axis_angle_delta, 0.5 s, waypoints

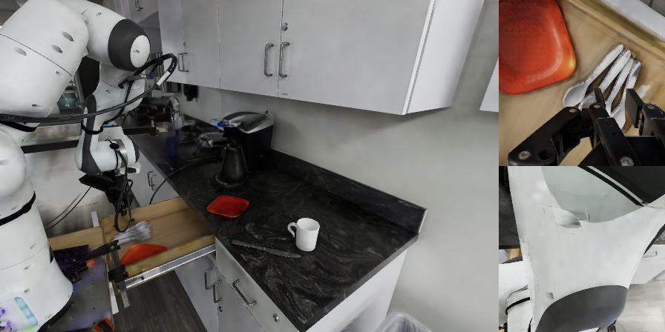R 204 409 9, -5 1 -100, -52 85 3, 28. Camera 178 -562 545, 51 78 -37, 84 -54 2

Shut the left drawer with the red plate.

position: -9.7 1.8 -1.9; rotation: 0.04 0.44 -0.90 22.3; gripper: 2.8
